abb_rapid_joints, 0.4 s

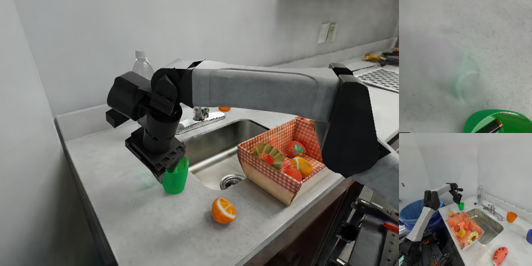R joints 37 146 145 -66 17 16, 457 290 69, 48 -2 -88, 25 -95 16, 30. Camera 87 469 418, 69 -51 -50, -59 -81 1
MoveAbsJ [36.5,146.0,145.1,-66.0,17.3,15.8], vmax, fine, tool0;
g_MoveTo 29.6;

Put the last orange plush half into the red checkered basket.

MoveAbsJ [37.1,139.2,141.0,-63.8,17.5,16.5], vmax, fine, tool0;
g_MoveTo 29.3;
